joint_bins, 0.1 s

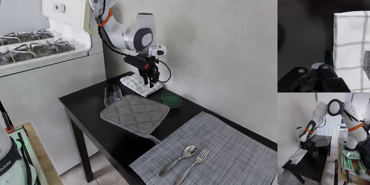R joints 9 35 1 -107 -5 147 13, 657 117 67, 10 -1 -99, 0 100 -1, 35. Camera 99 -434 509, 56 63 -54, 75 -66 1

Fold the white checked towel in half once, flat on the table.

128 129 128 129 128 128 128 104
